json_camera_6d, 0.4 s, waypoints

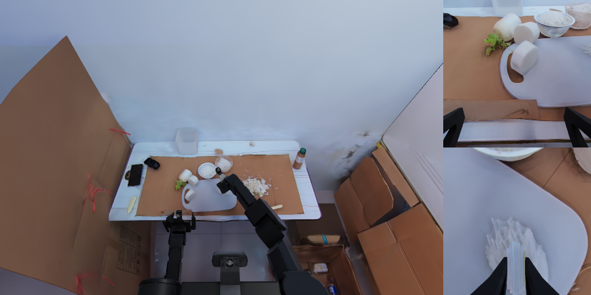R 10 235 1317, -23 35 91, 81 -45 38, 17. L -203 355 1179, 0 -44 90, 100 1 1, 99. Camera 1183, -1 -66 -75
{"right": {"position": [0.010, 0.235, 1.317], "rotation": [-0.546, -0.819, 0.177, 0.806, -0.454, 0.380], "gripper": 0.017}, "left": {"position": [-0.203, 0.355, 1.179], "rotation": [0.015, -0.896, -0.445, 1.000, 0.014, 0.007], "gripper": 0.099}}

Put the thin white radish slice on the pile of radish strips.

{"right": {"position": [0.009, 0.234, 1.317], "rotation": [-0.543, -0.821, 0.178, 0.807, -0.451, 0.381], "gripper": 0.030}, "left": {"position": [-0.203, 0.355, 1.179], "rotation": [0.015, -0.896, -0.445, 1.000, 0.014, 0.007], "gripper": 0.099}}
